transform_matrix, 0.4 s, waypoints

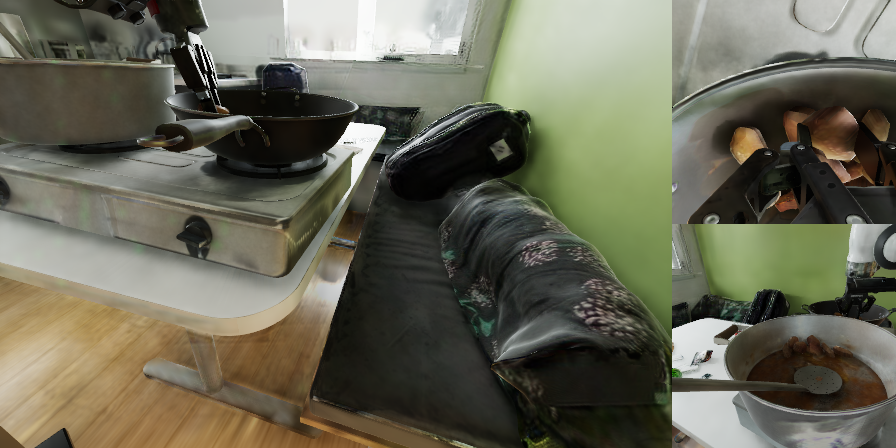R 556 25 214, 12 -16 -98, 71 70 -3, 38. Camera 259 -478 287, 71 50 -50, 60 -80 5
matrix: -0.694 0.710 0.118 0.556 0.693 0.703 -0.159 0.025 -0.196 -0.029 -0.980 0.214; gripper: 0.038

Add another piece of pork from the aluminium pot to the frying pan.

matrix: -0.707 0.700 0.104 0.557 0.683 0.713 -0.159 0.020 -0.185 -0.041 -0.982 0.192; gripper: 0.000
